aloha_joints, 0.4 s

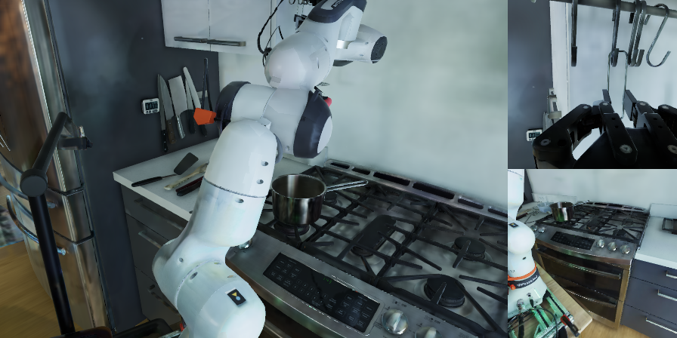R joints 12 21 26 -65 91 124 87, 553 -569 620, 98 4 20, 4 -100 -1, 23. Camera -466 156 645, 80 -44 -41, -48 -88 0
[0.209, 0.361, 0.461, -1.141, 1.591, 2.162, 1.520, 0.26]

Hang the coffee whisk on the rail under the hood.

[0.192, 0.333, 0.465, -1.200, 1.617, 2.153, 1.474, 0.00]
